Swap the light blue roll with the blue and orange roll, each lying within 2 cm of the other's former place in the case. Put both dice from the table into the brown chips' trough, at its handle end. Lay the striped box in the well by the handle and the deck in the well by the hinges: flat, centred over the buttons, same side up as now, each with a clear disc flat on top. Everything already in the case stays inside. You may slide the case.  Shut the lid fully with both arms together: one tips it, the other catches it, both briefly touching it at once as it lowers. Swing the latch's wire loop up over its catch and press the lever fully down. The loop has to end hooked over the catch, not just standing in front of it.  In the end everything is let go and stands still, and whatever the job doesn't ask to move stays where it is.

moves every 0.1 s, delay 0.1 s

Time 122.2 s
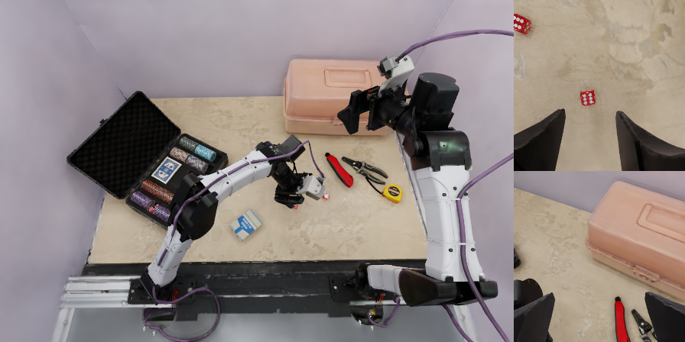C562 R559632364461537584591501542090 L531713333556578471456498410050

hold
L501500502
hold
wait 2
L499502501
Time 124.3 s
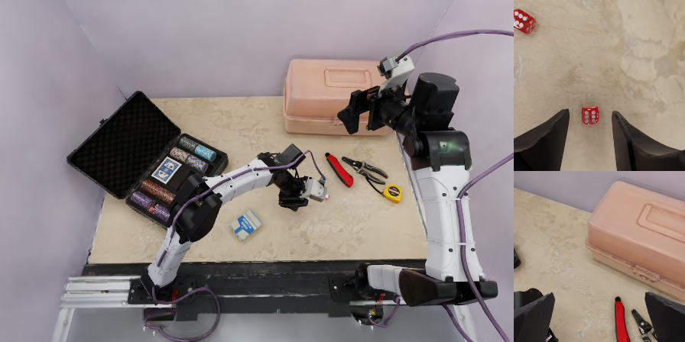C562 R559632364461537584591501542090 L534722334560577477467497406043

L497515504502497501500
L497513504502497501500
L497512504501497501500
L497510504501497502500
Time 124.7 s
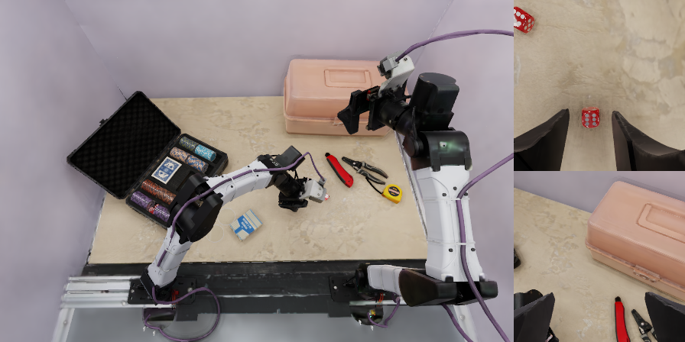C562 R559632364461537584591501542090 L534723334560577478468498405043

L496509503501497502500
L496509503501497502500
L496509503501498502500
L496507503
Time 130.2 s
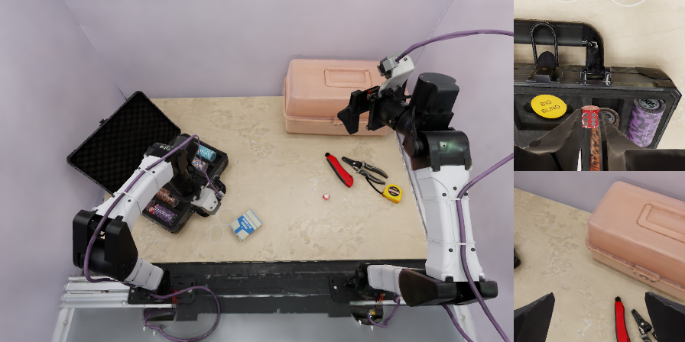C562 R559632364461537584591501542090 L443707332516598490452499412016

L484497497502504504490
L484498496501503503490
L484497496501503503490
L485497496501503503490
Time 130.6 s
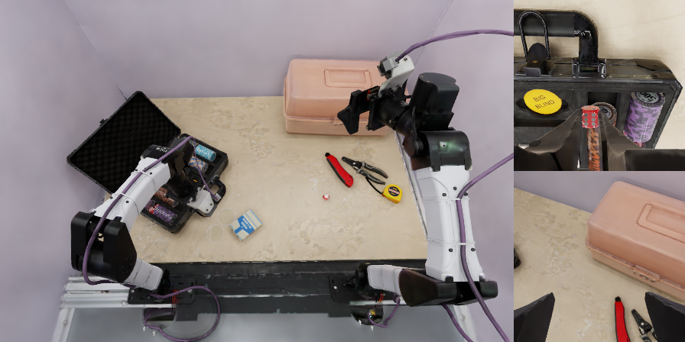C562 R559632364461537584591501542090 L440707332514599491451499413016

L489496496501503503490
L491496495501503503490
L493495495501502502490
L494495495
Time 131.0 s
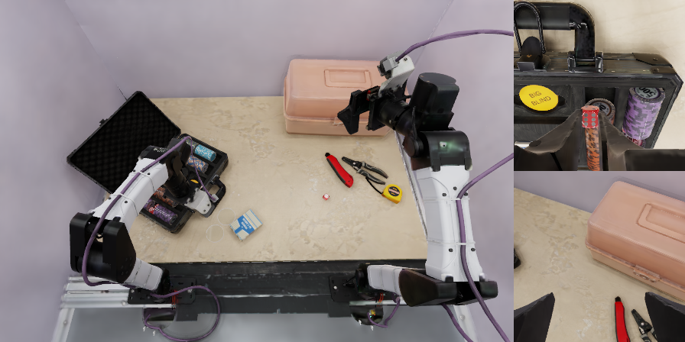C562 R559632364461537584591501542090 L439708333513599492450499413016

L494494495
L494495495
L494495495
L495497495
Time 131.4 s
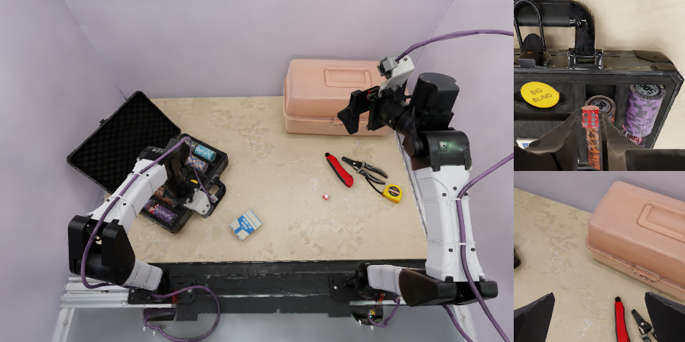C562 R559632364461537584591501542090 L438707333512599494450501414016

L497500494
L498501495
L499501497
hold
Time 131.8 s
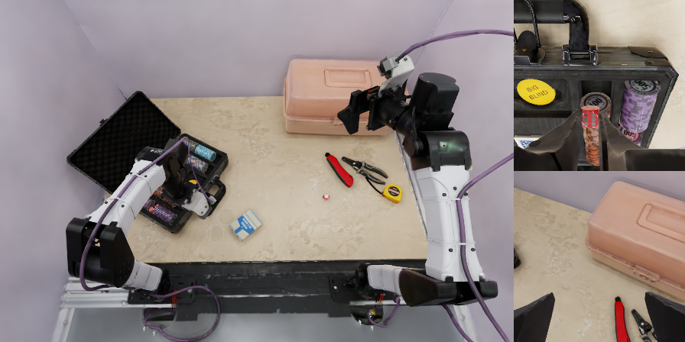C562 R559632364461537584591501542090 L437706332511599493449499414016

hold
hold
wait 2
L499510500
L498517499
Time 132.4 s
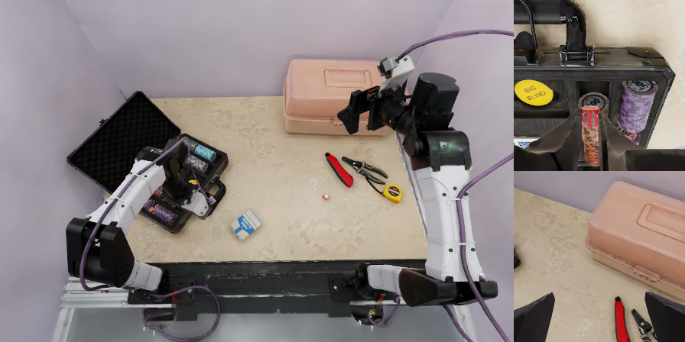C562 R559632364461537584591501542090 L437707331511599492449499414016

L498518499
L500517504
L502514508504500499490
L502512509504500499490
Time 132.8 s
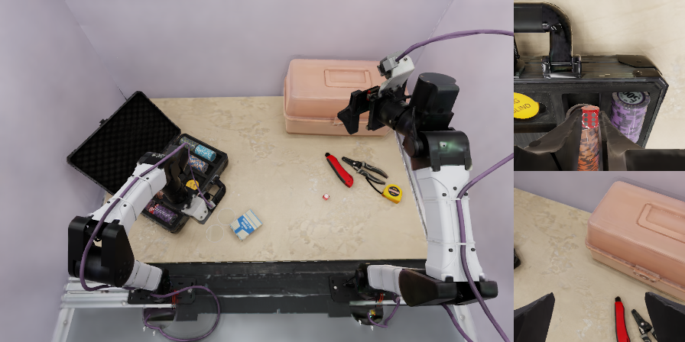C562 R559632364461537584591501542090 L436712329511599489449496414016

L502510509503500499490
L502509510503500499490
L503507509
L503507508
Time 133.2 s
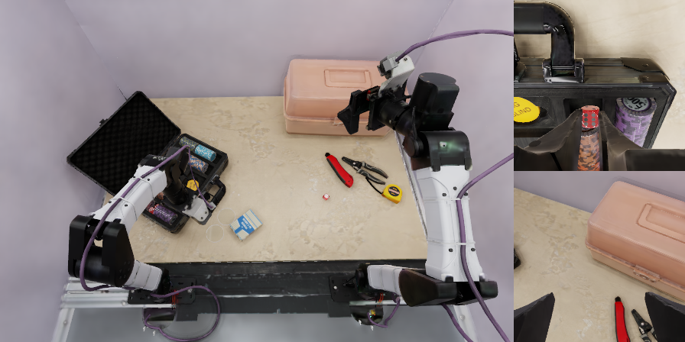C562 R559632364461537584591501542090 L436714330511599491450498414016

L505505510
L506504512
L507503514
L508501515
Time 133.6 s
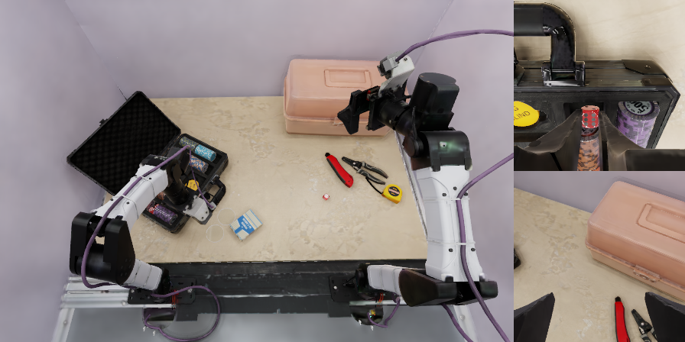C562 R559632364461537584591501542090 L436716330511599489450496414016

L508498515504500499490
L507497514504500499490
L506497513504500499490
L506497513504500499490
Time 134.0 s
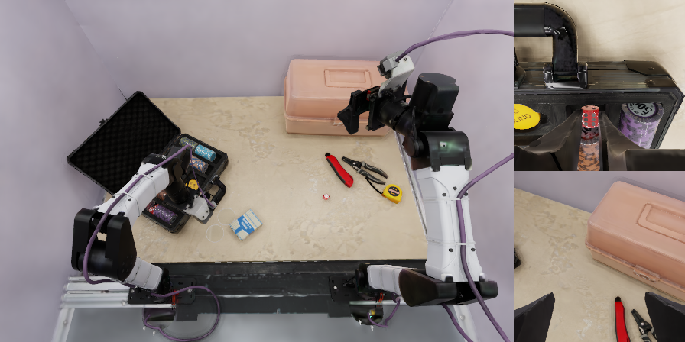C562 R559632364461537584591501542090 L436716330511599489450496414016

L506497513504500499490
L506498511503500499490
L504500506
L503501502
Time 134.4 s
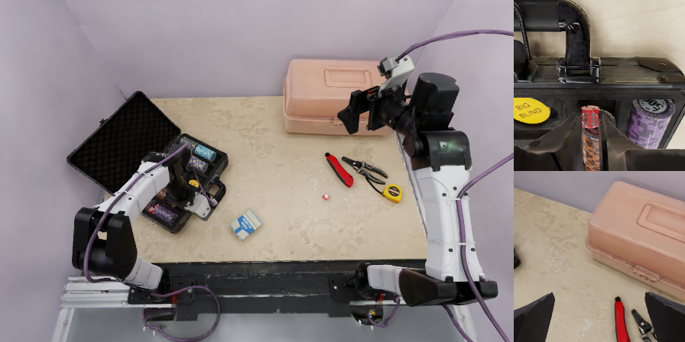C562 R559632364461537584591501542090 L437715334511599492449499414016

hold
hold
hold
L501500499500500500515
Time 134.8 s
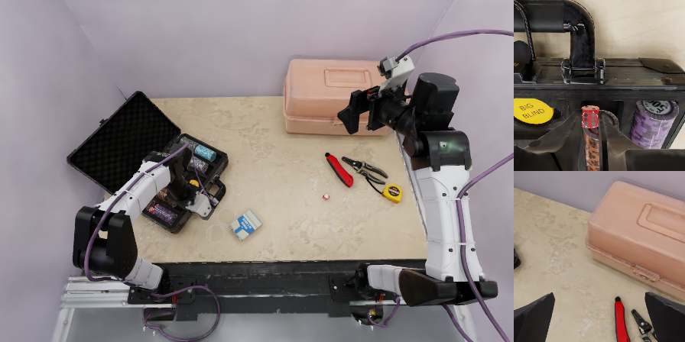C562 R559632364461537584591501542090 L437715334511599492450499414016

L501500500500500500515
L500500500500500500514
hold
hold
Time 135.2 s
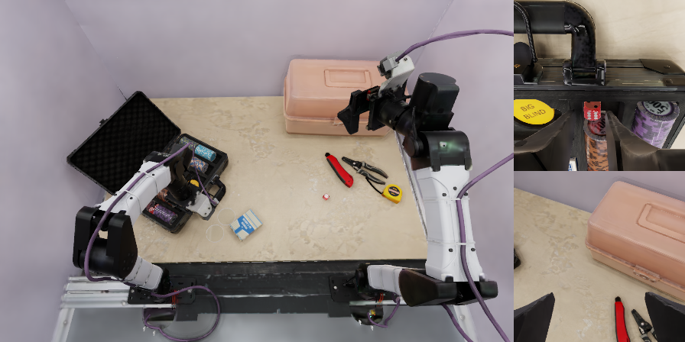C562 R559632364461537584591501542090 L438715334511599492450499414030

hold
hold
L500478499
L501455499
L515452500499497498500
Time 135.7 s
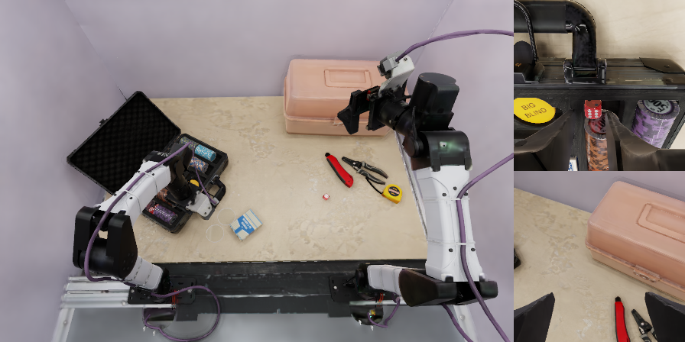C562 R559632364461537584591501542090 L438711335512599494450500414030

L528460495498494496500
L529478486495493495500
L534491484493491494500
L537497489494488492500
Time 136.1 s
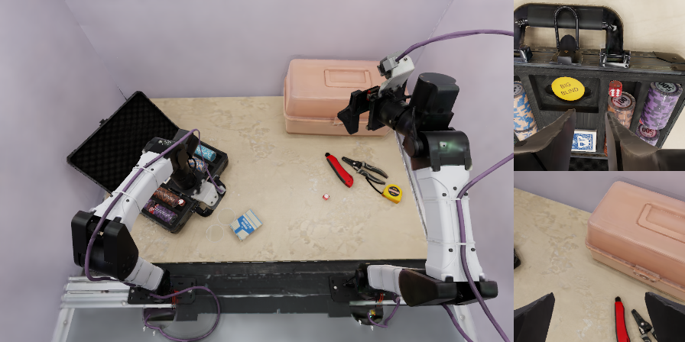C562 R559632364461537584591501542090 L446701337515599497453504412030

L545499494495487491500
L537500496496490492500
L538499500497489491500
L541498503499488490500
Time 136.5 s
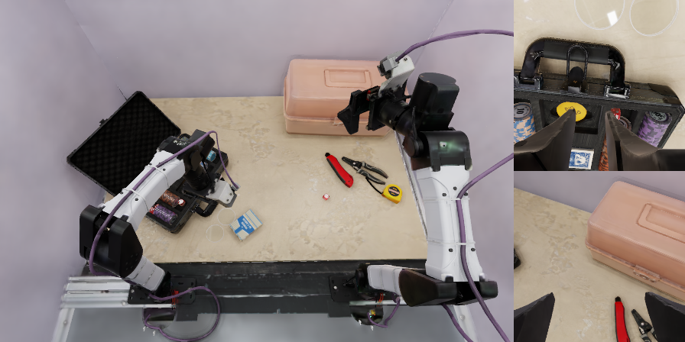C562 R559632364461537584591501542090 L456701335520598493461502408030

L550498504499488489500
L542498503500491490500
L542498504500490490500
L543497505500488490500
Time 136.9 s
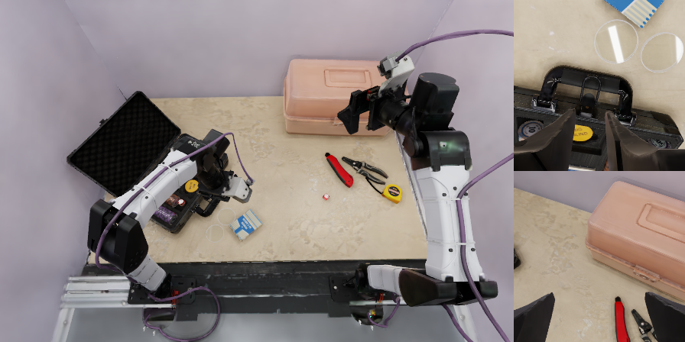C562 R559632364461537584591501542090 L468702335526596495469504405030

L551497507500488489500
L543497505500490490500
L543497506500490489500
L544496506500489489500
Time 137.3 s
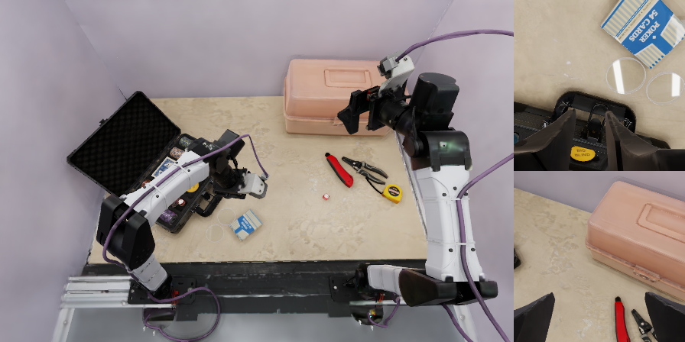C562 R559632364461537584591501542090 L479702336532595498478505402030

L552495507500488488500
L544496506500491489500
L544496506500490489500
L545495507500489488500
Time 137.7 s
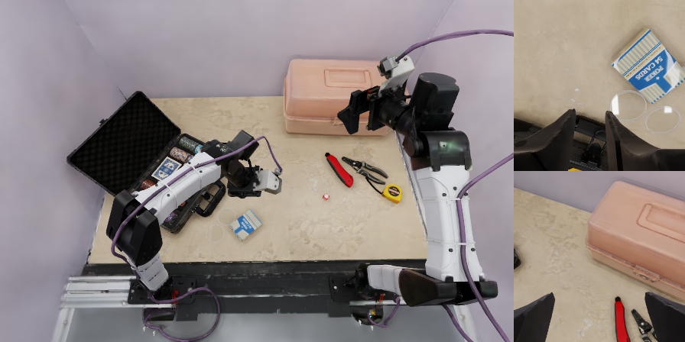C562 R559632364461537584591501542090 L490703337538593500488505401030

L554493508501489487500
L545494507501492489500
L546494507501491489500
L546494509501490488500
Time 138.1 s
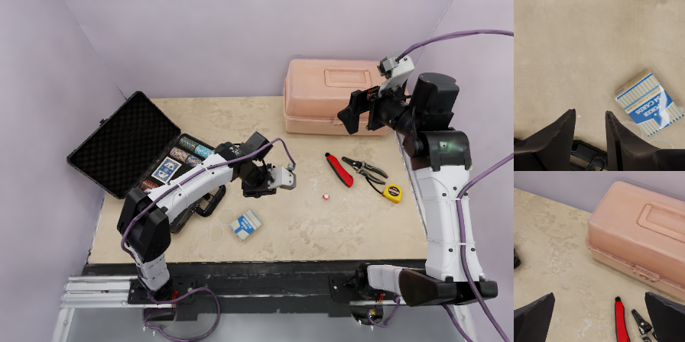C562 R559632364461537584591501542090 L502703338543590503496506400030

L554493509501489487500
L544493508502491489500
L545495509502490489500
L545496511503489489500
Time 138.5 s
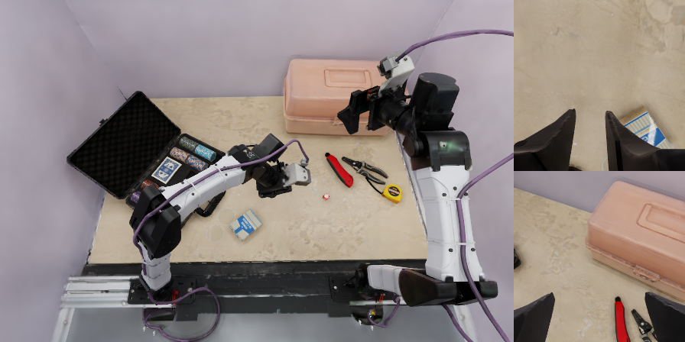C562 R559632364461537584591501542090 L514704338549587506505504400030

L552496513503488488500
L543496512504490490500
L543497512503490490500
L545497513504489489500
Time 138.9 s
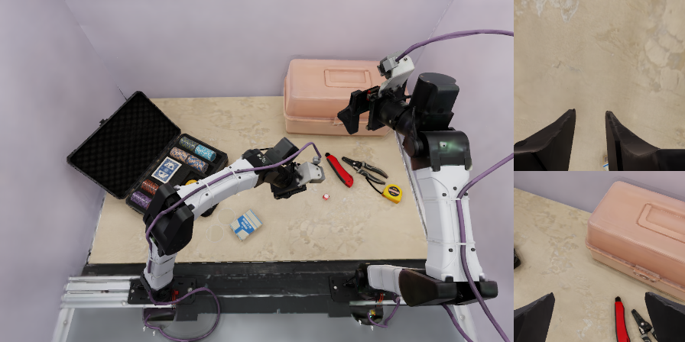C562 R559632364461537584591501542090 L525706338553584510513503401030

L552497515504487487500
L543497512504490489500
L543498511504490489500
L545497513504489488500
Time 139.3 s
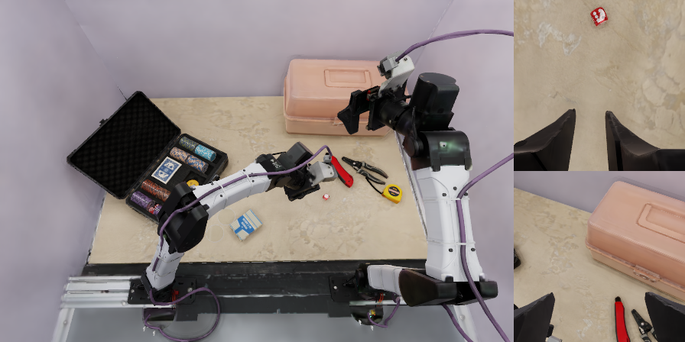C562 R559632364461537584591501542090 L536709339557581514522501402030

L550496515505488487500
L544496513504490488500
L539496511504490489500
L534493512504491490500
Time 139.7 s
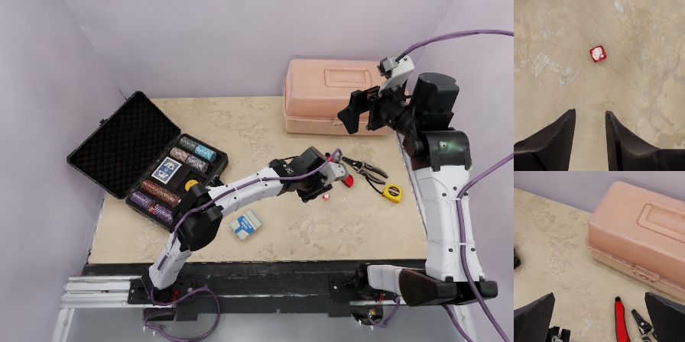C562 R559632364461537584591501542090 L547713340560578519530500405030

L533491513505491490500
L530491512505493490500
L526492510504494491500
L523491509504495492500
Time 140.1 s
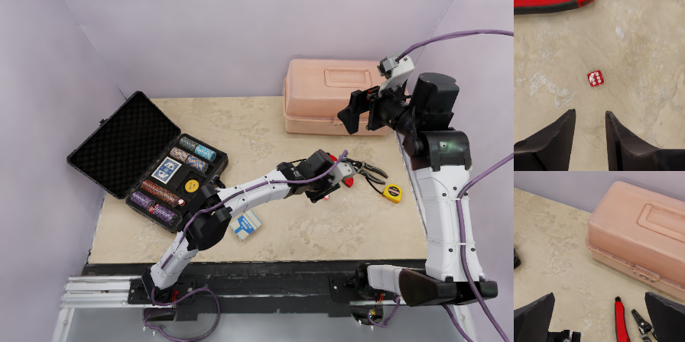C562 R559632364461537584591501542090 L553714341562575523536499407030

L522489510505495492500
L521489509505496492500
L521489508505496493500
L521490508504496493500
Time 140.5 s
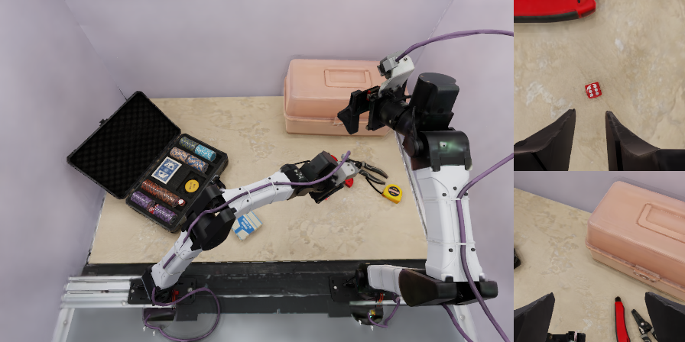C562 R559632364461537584591501542090 L556715342563574526539499408030

L518490508504497493500
L514490507504498494500
L511489507504498494500
L511489507504498494500
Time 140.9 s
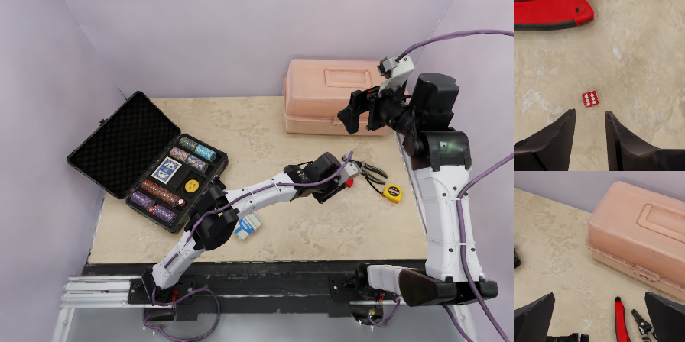C562 R559632364461537584591501542090 L558715342563573526540498408030

L511488507504498494500
L510489507504499495500
L509490506504499496500
L507492504503499497500
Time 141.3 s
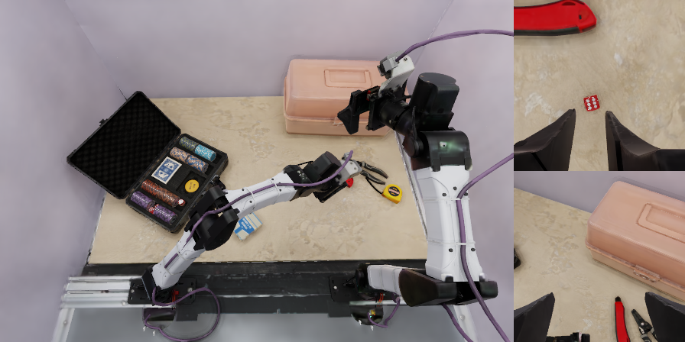C562 R559632364461537584591501542090 L559714343565571529541499409030

L505495503502500498500
L502499501
hold
hold
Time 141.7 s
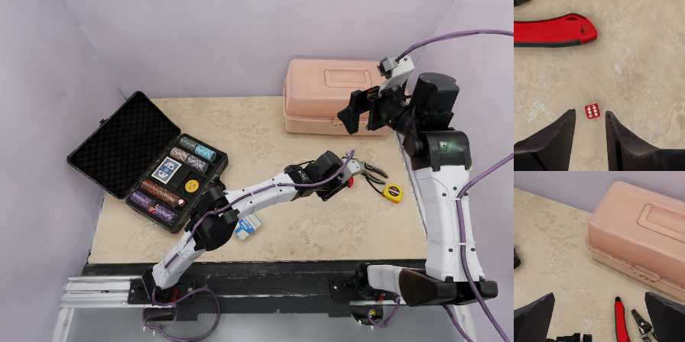C562 R559632364461537584591501542090 L561712344566569530542500409030

hold
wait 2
L498505501500495500512
L498509501500489500512
L498518501500489500508
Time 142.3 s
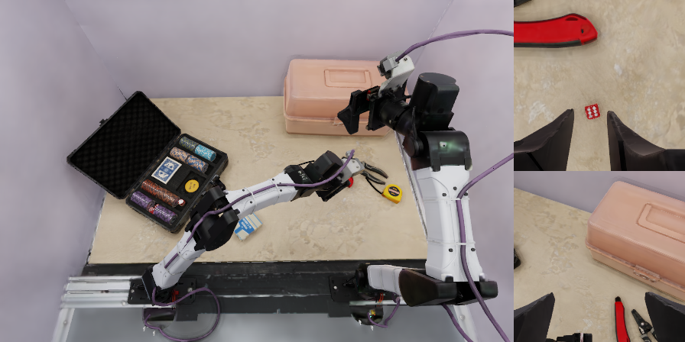C562 R559632364461537584591501542090 L561712345566568532544500410041

L497526498499492501500
L496530497499496502500
L496529499499497502500
L497525499
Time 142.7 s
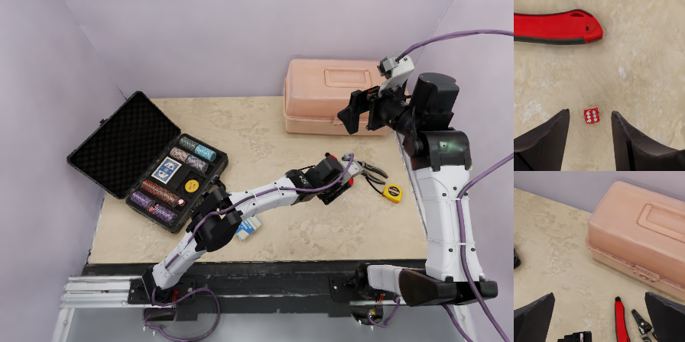C562 R559632364461537584591501542090 L561717344564568536548500413042

L497519499
L497516498
L496516498
L496518497
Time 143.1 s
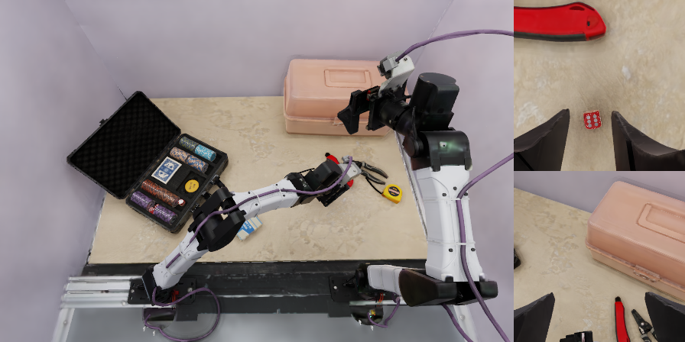C562 R559632364461537584591501542090 L562720345564568536549500413042

L495520497
L495519497
L495516496
L495512497
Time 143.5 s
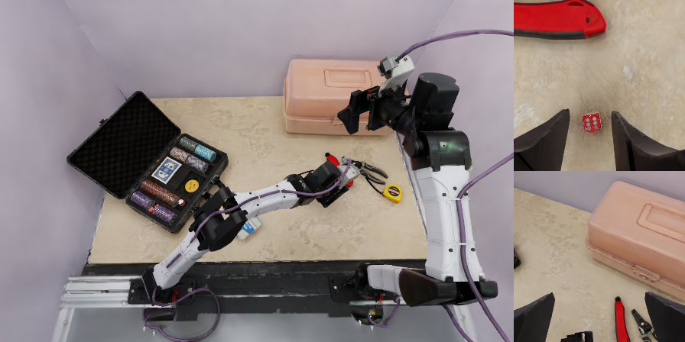C562 R559632364461537584591501542090 L562723345564568536549500413042

L495510497
L495510497
L495511497
L495509497
